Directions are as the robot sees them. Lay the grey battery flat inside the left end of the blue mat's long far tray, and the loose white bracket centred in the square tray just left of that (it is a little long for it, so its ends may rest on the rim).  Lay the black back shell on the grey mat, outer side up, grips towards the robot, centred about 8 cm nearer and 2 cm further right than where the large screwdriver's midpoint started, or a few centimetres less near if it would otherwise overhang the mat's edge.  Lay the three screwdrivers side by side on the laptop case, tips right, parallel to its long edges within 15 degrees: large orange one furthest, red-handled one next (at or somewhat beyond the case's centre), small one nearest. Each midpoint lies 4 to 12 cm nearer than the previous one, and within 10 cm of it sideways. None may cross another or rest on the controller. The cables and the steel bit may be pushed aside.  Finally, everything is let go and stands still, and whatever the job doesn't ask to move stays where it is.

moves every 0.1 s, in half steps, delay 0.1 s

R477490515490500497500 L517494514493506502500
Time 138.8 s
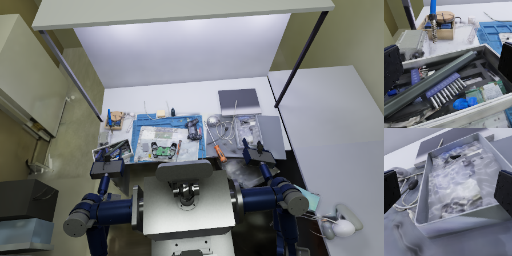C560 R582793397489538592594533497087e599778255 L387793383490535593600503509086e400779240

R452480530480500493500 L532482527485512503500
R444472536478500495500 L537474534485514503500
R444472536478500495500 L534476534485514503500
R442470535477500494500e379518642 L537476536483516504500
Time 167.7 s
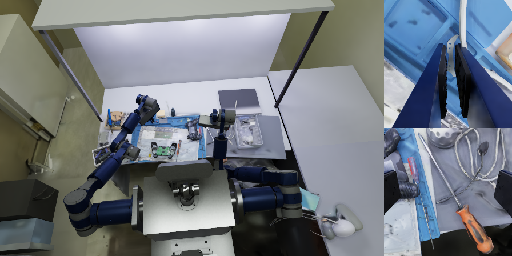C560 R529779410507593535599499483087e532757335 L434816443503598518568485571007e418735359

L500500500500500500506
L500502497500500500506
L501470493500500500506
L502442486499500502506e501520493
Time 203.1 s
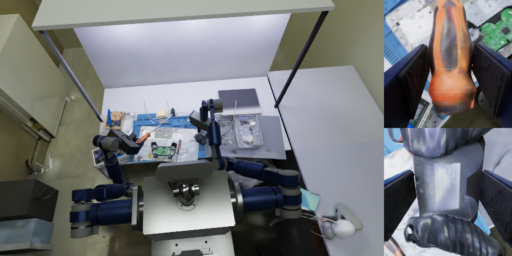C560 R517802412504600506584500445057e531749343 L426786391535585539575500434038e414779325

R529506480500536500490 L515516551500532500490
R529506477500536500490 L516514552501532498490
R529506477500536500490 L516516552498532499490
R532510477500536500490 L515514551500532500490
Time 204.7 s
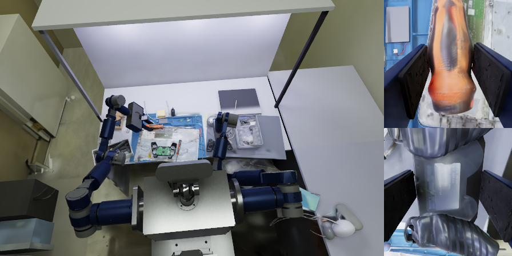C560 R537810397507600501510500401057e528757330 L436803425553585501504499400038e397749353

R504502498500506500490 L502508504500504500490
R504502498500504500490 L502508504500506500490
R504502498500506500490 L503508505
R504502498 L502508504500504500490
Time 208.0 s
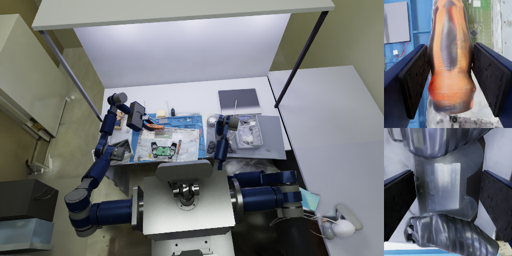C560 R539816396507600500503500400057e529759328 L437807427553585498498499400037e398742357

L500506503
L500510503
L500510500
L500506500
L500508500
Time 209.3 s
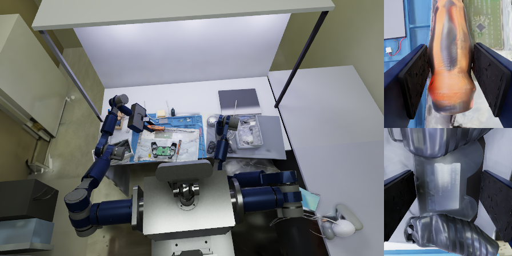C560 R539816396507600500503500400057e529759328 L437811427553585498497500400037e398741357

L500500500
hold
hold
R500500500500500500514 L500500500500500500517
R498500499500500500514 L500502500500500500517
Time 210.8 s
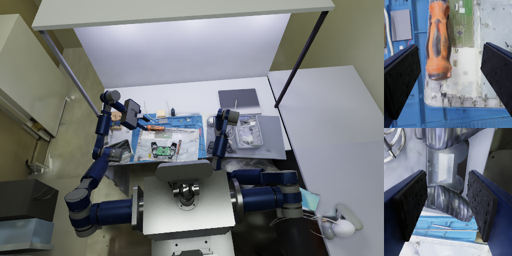C560 R537801395507600500510500400036e527754331 L432796423553585498497500400054e395744355

R466492490500476500495 L462470455
R465498489501476498500 L463468456
R462500489501476498500 L462468455
R478500492500488500500e504508498 L479482475e489510491
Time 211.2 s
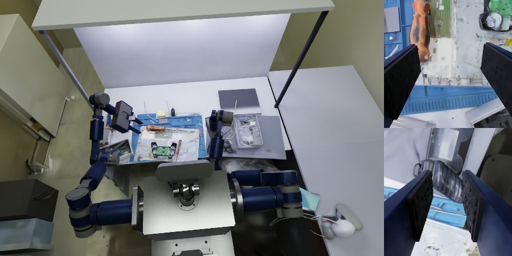C560 R529798393508600503530501404025e525753329 L423787413553585498497500400054e390751351

R494500498e515514510 L497496495e497502497
R485500496500490500500 L486486483
R485500496500490500500e510510503 L484486482e492506494
R493500499e515514510 L492496494e497502497
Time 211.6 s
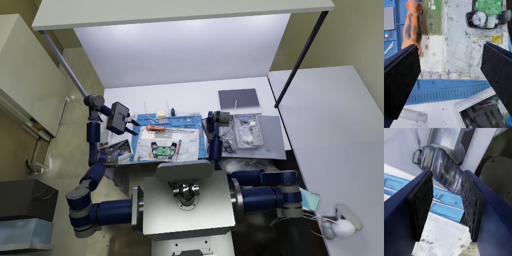C560 R526798392508600504535501406025e526755328 L420784409553585498497500400054e388752350

R477500494500484497500 L500502500
R477500494501484498500e507508501 Le500500500
R466500490500480500500
R475500492500484500500e507506501 Le500500500
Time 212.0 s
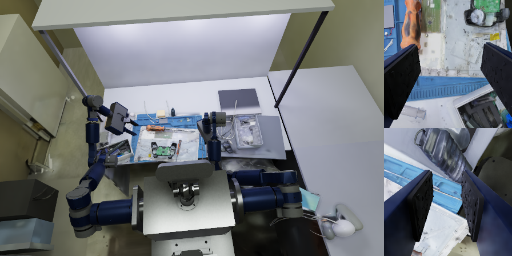C560 R521798391508600504546500411025e529757329 L419784409553585498497500400054e387753349

R491500498e515512510 Le500500500
R477500494501484498500
R450500485501468498500
R466500490500480500500e502502501 Le500500500
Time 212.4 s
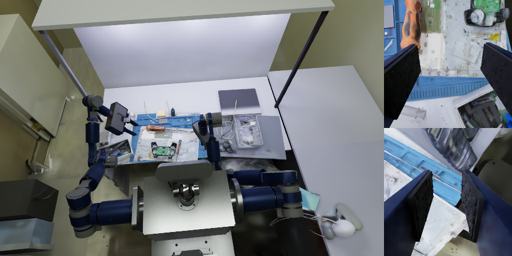C560 R515798389508600506556500417025e530759329 L419784409553585498497500400054e387753349

R468500492501482498500
R452500486501470498500
R442500483501464498500
R466500490501480498500e502500504 Le500500500
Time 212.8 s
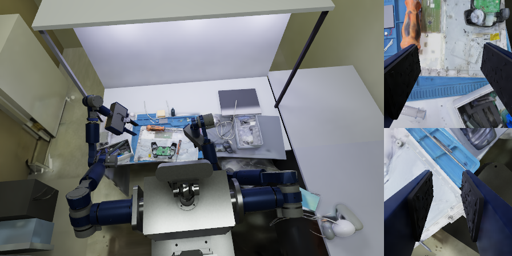C560 R506798386508599508572500430025e530759329 L419784409553585498497500400054e387753349

R469500490500480500500
R455502486501468498500
R443502484501464498500
R468500492500480500500e502498504 Le500500500
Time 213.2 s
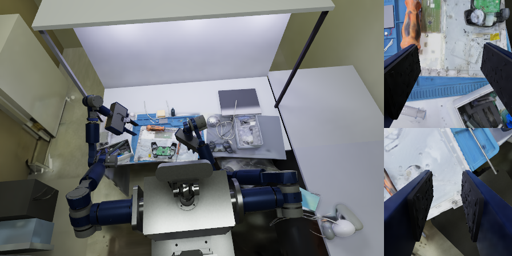C560 R498799384507599509583499444025e530758328 L419784409553585498497500400054e387753349

R466500490502480501500
R455502486503470500500
R469500490501480498500
R472500493500482500500
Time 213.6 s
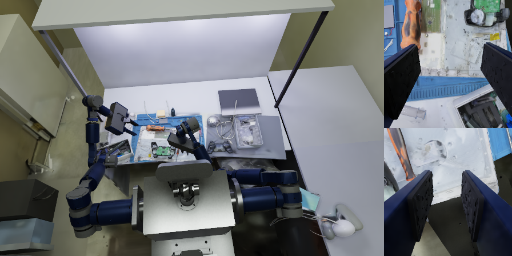C560 R489799381505599511593500463025e529757328 L419784409553585498497500400054e387753349

R464500491502476501500
R465500489501478498500
R481500495501488498500
R485500496500492500500
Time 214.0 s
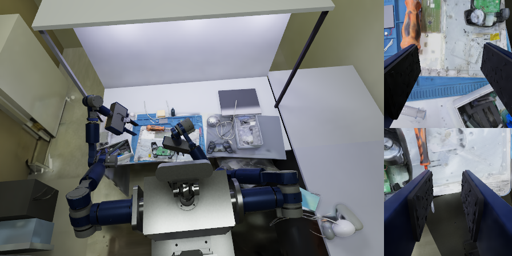C560 R483799379504599512597499475025e527755328 L419784409553585498497500400054e387753349

R483500496500490500500
R483500496500490500500
R485500496500490500500
R490500497502492501500
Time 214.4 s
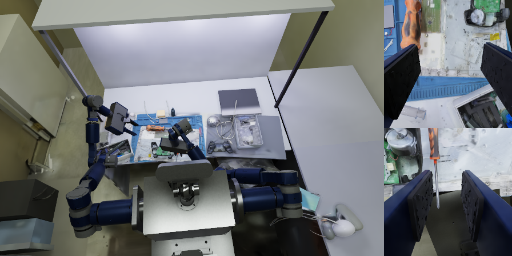C560 R479799378503599513599499483025e527754328 L419784409553585498497500400054e387753349

R491500498502494501500
R490500497500494500500
R490500497500494500500
R491500498500494500500
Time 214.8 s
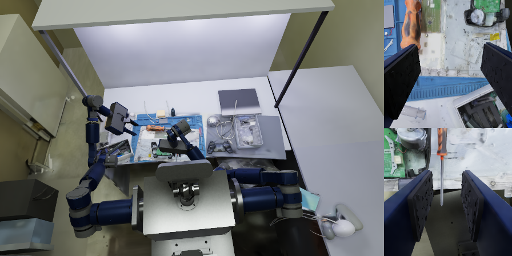C560 R477800378502599513599500488025e526754328 L419784409553585498497500400054e387753349

R496500499
hold
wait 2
Re505500507 Le500500500
R500522497503504500500
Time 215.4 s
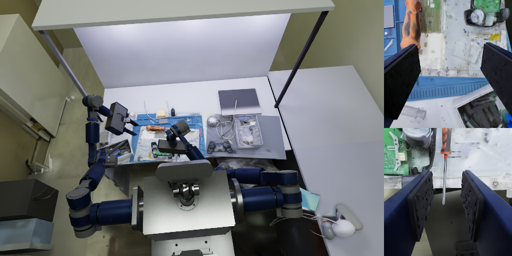C560 R476799377501599513600500490025e526754328 L419784409553585498497500400054e387753349

R501538496506506499500
R501538496506504499500
R500524497
R500518500
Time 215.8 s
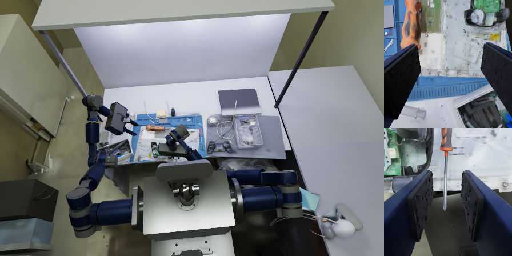C560 R476806377502599516599500488025e528757327 L419784409553585498497500400054e387753349

R500518503
R500518503
R502516501
R502512501
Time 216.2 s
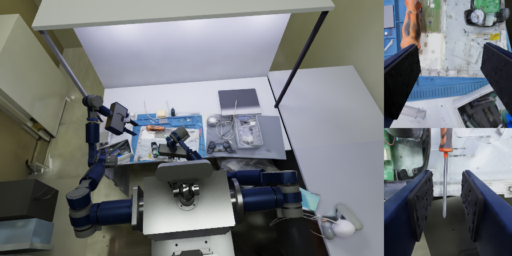C560 R476809377502598517599500488025e529758326 L419784409553585498497500400054e387753349

R499510502
R499510502
R502510501
R502510501
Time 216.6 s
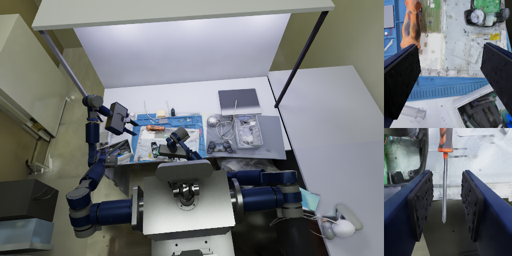C560 R476811378502598517599500488025e529759326 L419784409553585498497500400054e387753349

R500506500
hold
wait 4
R501504498
R501508498
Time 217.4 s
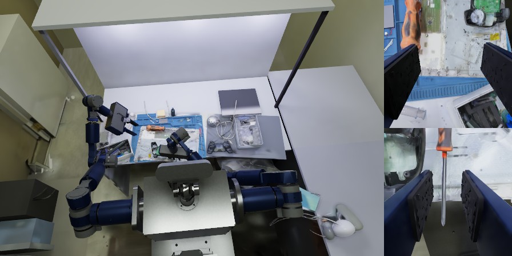C560 R476813378502599517599500487025e530759326 L419784409553585498497500400054e387753349

R503510500
R503508500
R501508498
R498508499
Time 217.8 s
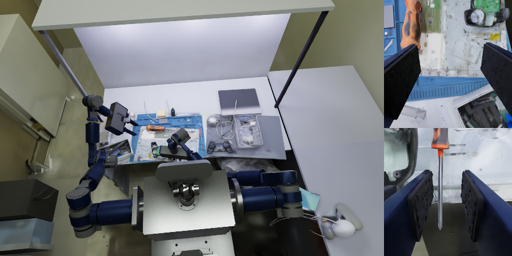C560 R477814377502599517599500487025e530760326 L419784409553585498497500400054e387753349

R500510500
R500500500
R500500500
R501502498
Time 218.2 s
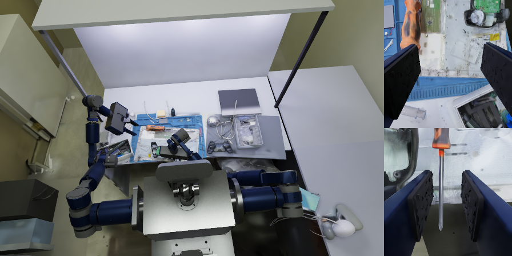C560 R477815378502598517599500487025e531761326 L419784409553585498497500400054e387753349

R500498500
R502498501
R501498498
R500498500500500500476
R500500500500500500476
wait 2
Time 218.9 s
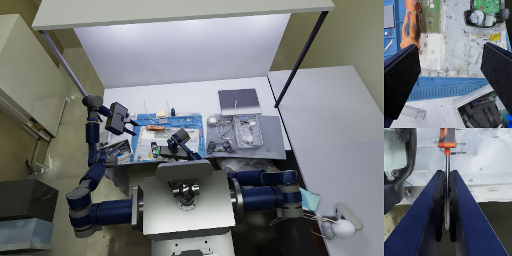C560 R477815377502599517599500487004e531761326 L419784409553585498497500400054e387753349

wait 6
R505494504500490500497
R508490509500480500497
R513494513500472500497
R516498516500466500497
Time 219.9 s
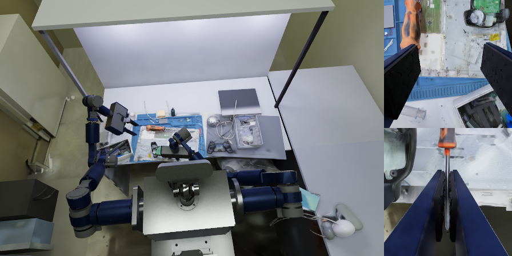C560 R478814378501599517600500495004e532761326 L419784409553585498497500400054e387753349

R517500517500464500497
R517500517500464500497
R517500517500462500497
R517500517501462498497
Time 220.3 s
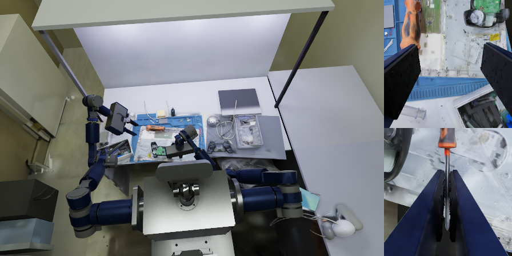C560 R481814382496599516596500526004e538765331 L419784409553585498497500400054e387753349

R516500516501464498497
R514500517500464500497
R516500518500462500497
R516500518500462500497
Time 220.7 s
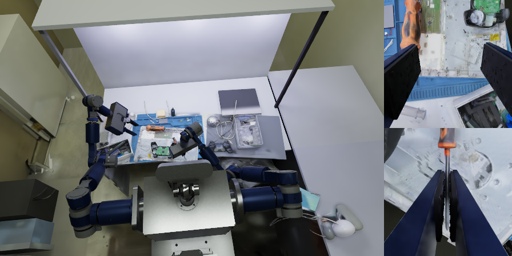C560 R485814385492599514585499553004e543766336 L419784409553585498497500400054e387753349

R512500520500464500497
R509500520502464501497
R507500519500462500497
R506500518500462500497
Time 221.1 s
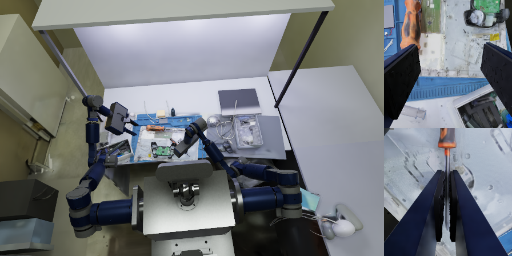C560 R487814389488599511566499575004e548766341 L419784409553585498497500400054e387753349

R505498519500464500497
R506500521500464500497
R505500522500464500497
R505500519500466500497
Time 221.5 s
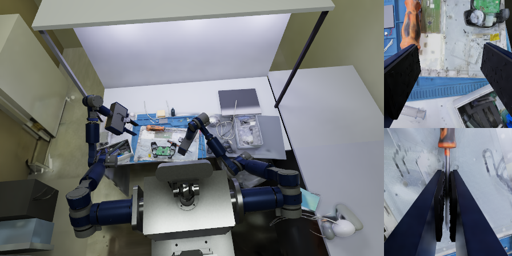C560 R488814393485599507542500591004e552764347 L419784409553585498497500400054e387753349

R502498510500480500497
R504498508500484500497
R502500510500478500497
R503500513500480500497
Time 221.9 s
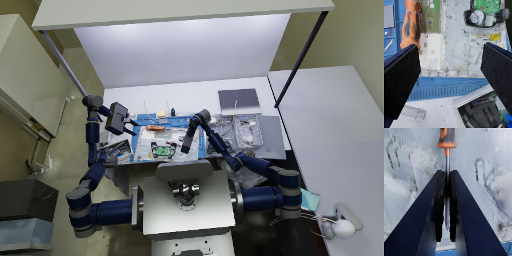C560 R489813395484599504524500597004e553761351 L419784409553585498497500400054e387753349

R502500510500486500497
R502502507500488500497
R502506507500486500497
R502506507500486500497
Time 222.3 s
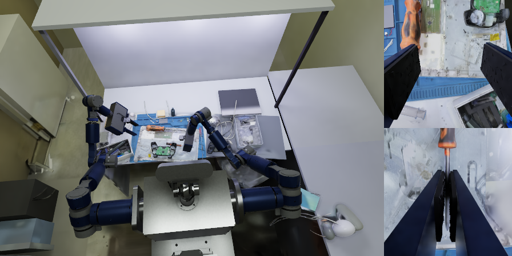C560 R489814397484599502512500599004e554759353 L419784409553585498497500400054e387753349

R502502504500494500497
hold
hold
hold
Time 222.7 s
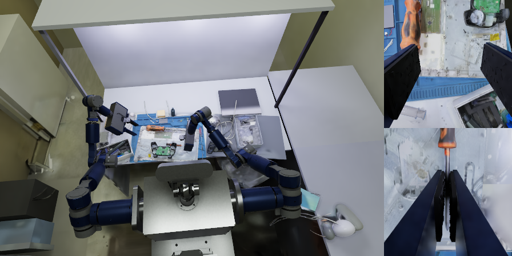C560 R489814398483599501508500600004e555759354 L419784409553585498497500400054e387753349

R500500500500500500524
R500500500500500500524
R500500500500500500510
hold
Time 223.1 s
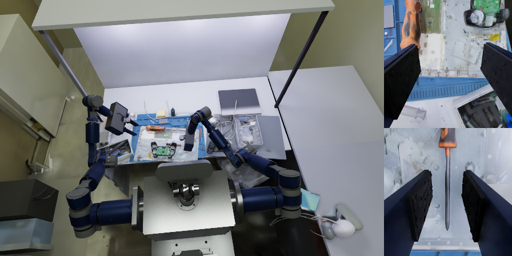C560 R489814398483599501508500600026e555759354 L419784409553585498497500400054e387753349

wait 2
R506464499499502502500
R511428499500506503500
R516426508503512503500
R521442512502516504500
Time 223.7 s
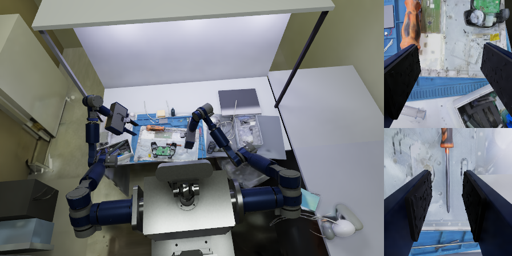C560 R490807398482598502510500599027e555758355 L419784409553585498497500400054e387753349

R517468514503524505500
R515486513505532507500
R515494513506534508500
R516498516506534508500
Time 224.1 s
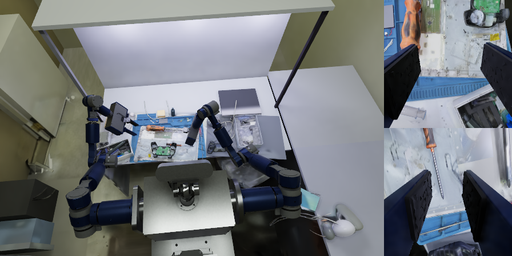C560 R494798401479597508528498596027e557759355 L419784409553585498497500400054e387753349

R516500516505534507500
R519500518505534507500
R519502518505534507500
R517502517505534507500
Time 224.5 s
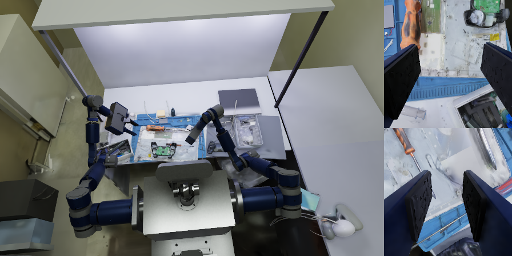C560 R498798405477596519555497583027e559764351 L419784409553585498497500400054e387753349

R517502517506532508500
R517504517506534508500
R517506517507534504500
R517504517509534502500
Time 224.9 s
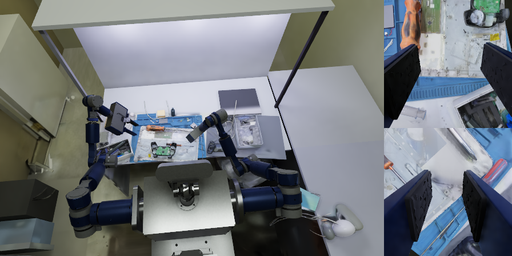C560 R502799409479593529575496566027e559769346 L419784409553585498497500400054e387753349

R517504517509534502500
R517506517509534502500
R516506516510532503500
R516506516510532503500
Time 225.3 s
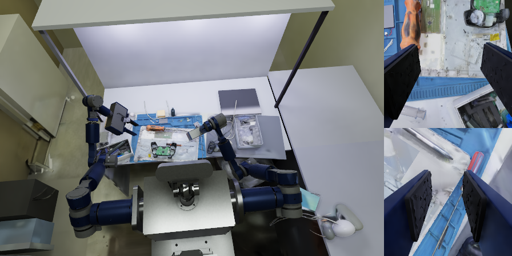C560 R506800413486591540590494544027e558771342 L419784409553585498497500400054e387753349

R517506514507530504500
R514506512506526502500
R511504509504520501500
R505502504503510500500
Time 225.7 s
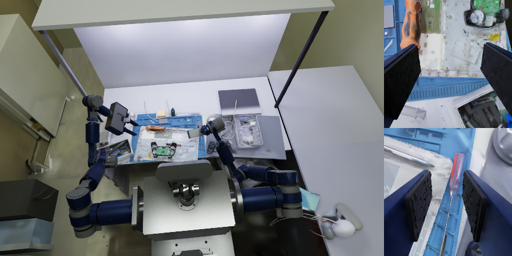C560 R509801416493588547597494525027e557773339 L419784409553585498497500400054e387753349

R505502504503510500500
R505502507504514501500
R506502508504514501500
R508502506502512501500
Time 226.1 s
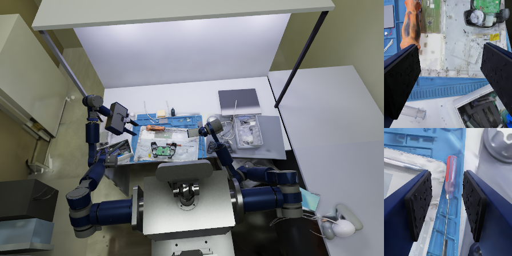C560 R510801417498586550599494514027e555773337 L419784409553585498497500400054e387753349

R506502505502512501500
R503502503503508500500
hold
hold
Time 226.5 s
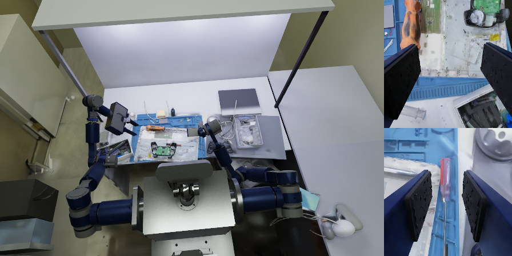C560 R512802418501586552600494507027e554773337 L419784409553585498497500400054e387753349

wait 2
R499518507
R498532512
R502534510
R501526508
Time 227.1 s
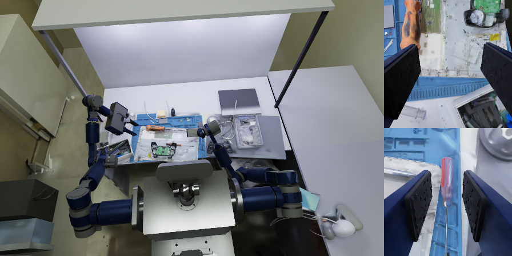C560 R511806419501585552600494507027e555774336 L419784409553585498497500400054e387753349

R501522506
R499514504
R501510506
R499510504
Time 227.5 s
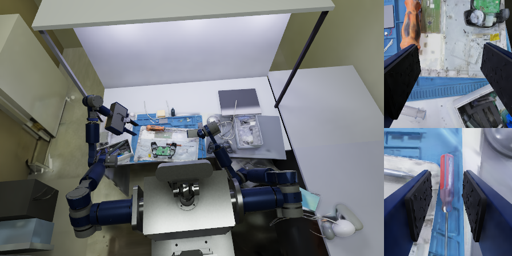C560 R511810421502585552600494507027e556774336 L419784409553585498497500400054e387753349

R500510503
R500510503
R500510503
R500510503
